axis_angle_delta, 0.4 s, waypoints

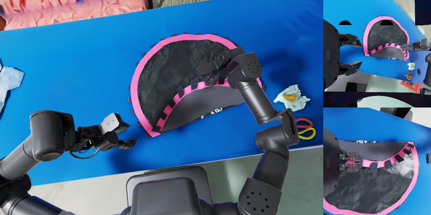R 551 -291 129, -1 15 -99, 98 21 2, 9. L 314 111 258, 18 -45 -88, -94 -35 -1, 59. Camera 151 -26 1076, 30 -1 -95, -13 -99 -3

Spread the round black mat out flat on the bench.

right position: -7.3 -1.7 6.0; rotation: -0.35 0.86 0.38 0.9; gripper: 0.0
left position: 0.0 0.0 0.0; gripper: 6.0
